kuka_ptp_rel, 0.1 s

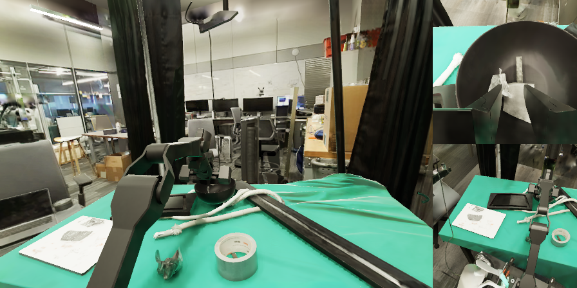R joints 16 140 130 -39 -1 0, 605 173 88, 63 19 -75, 28 -96 -1, 23. Camera 5 -205 397, 85 48 -21, 48 -88 -5

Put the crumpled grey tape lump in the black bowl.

PTP_REL {A1 0.04, A2 -0.63, A3 -0.15, A4 -0.15, A5 0.00, A6 0.13}
GRIP(26.3)
